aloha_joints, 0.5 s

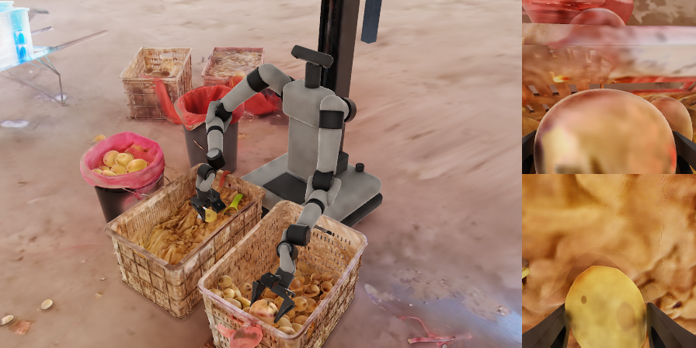R joints -37 35 -55 -103 -28 52 -78, 485 -111 206, -8 6 -99, 100 -5 -9, 51. L joints -23 10 22 -71 -1 43 -19, 691 410 259, 78 8 -63, 15 -99 5, 86. Torso joints 13. Base. Camera 1324 1043 1364, -58 -59 -56, -72 70 0
[-0.398, 0.178, 0.391, -1.236, -0.015, 0.744, -0.324, 0.95, -0.645, 0.619, -0.961, -1.795, -0.495, 0.912, -1.363, 0.57, 0.013, 0.000, 0.000, 0.000]

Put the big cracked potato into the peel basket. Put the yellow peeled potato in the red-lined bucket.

[-0.344, 0.207, 0.342, -1.459, -0.017, 0.940, -0.342, 0.50, -0.692, 0.656, -0.971, -1.875, -0.473, 0.947, -1.412, 0.11, 0.013, 0.000, 0.000, 0.000]
